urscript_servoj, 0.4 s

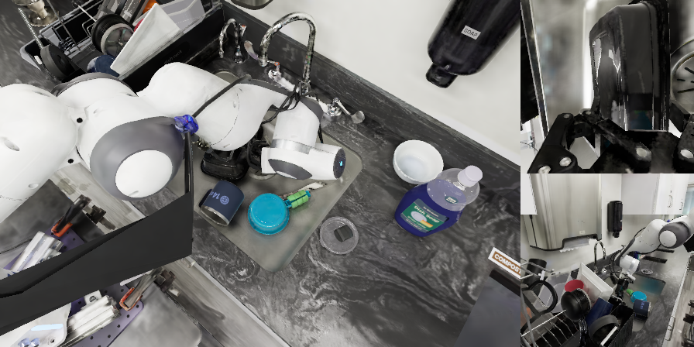R joints -10 76 -14 -70 62 99 116, 595 -23 -95, -12 80 -58, 8 -58 -81, 88. Camera 247 -390 773, 34 29 -89, 64 -77 -1
servoj([-0.1699, 1.3216, -0.2410, -1.2298, 1.0745, 1.7218, 2.0287])
rq_move(1)

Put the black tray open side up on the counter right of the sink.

servoj([-0.2524, 1.2813, -0.1823, -1.2368, 1.0849, 1.5415, 2.0421])
rq_move(0)
